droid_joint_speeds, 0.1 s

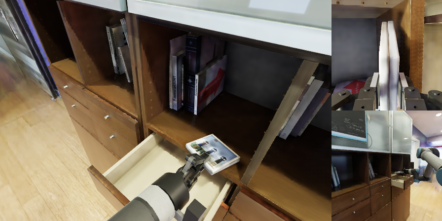R joints -232 -23 83 -224 -43 78, 727 -411 33, 98 -5 -20, -20 1 -98, 18. Camera 458 -510 430, 59 49 -64, 64 -77 0

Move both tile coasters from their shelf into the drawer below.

[-0.06, -0.12, 0.17, -0.04, 0.05, -0.02, 1.00]
